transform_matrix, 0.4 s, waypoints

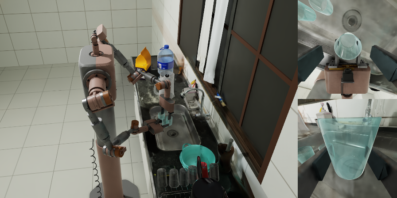R 464 10 125, 88 44 -17, 44 -90 -1, 52. L 468 14 197, -1 0 -100, 46 -89 -1, 78. Camera 111 -1550 1445, 12 82 -56, 99 -14 0
right matrix: 0.162 0.444 0.881 0.464 0.066 -0.896 0.440 0.010 0.985 -0.013 -0.174 0.125; gripper: 0.052
left matrix: 0.889 0.457 -0.012 0.468 0.457 -0.889 0.002 0.014 -0.009 -0.007 -1.000 0.197; gripper: 0.078

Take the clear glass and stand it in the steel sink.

right matrix: 0.168 0.442 0.881 0.463 0.063 -0.897 0.438 0.008 0.984 -0.018 -0.179 0.122; gripper: 0.046
left matrix: 0.888 0.458 -0.034 0.470 0.458 -0.889 -0.017 0.011 -0.038 -0.001 -0.999 0.174
